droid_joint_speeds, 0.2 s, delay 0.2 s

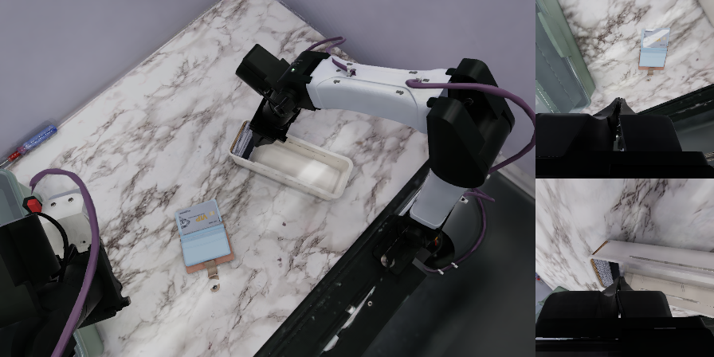R joints 8 104 75 -44 0 79, 381 -212 68, 27 6 -96, -91 -32 -28, 0. L joints -26 96 107 -75 1 1, 316 157 244, 37 -18 -91, -46 -89 -1, 0. Camera 149 3 752, 21 -22 -95, -72 -69 0

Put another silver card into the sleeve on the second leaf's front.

[0.33, -0.14, -0.20, 0.17, 0.79, 0.36, 0.75, 0.00, 0.00, 0.00, 0.00, 0.00, 0.00, 1.00]
